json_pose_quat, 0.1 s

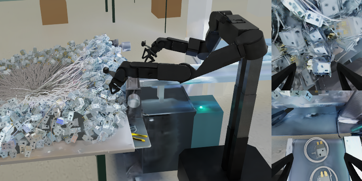R 406 -517 71, 66 -3 -75, -4 -100 1, 99. L 663 -46 116, 28 -36 -89, -51 -84 18, 77. Camera 820 1654 1031, -14 -87 -48, -99 16 0
{"right": {"position": [0.406, -0.517, 0.071], "rotation": [0.011, 0.935, -0.018, 0.355], "gripper": 0.099}, "left": {"position": [0.663, -0.046, 0.116], "rotation": [0.145, 0.941, -0.242, 0.184], "gripper": 0.077}}

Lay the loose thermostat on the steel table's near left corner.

{"right": {"gripper": 0.100}, "left": {"position": [0.657, -0.050, 0.102], "rotation": [0.145, 0.942, -0.242, 0.179]}}
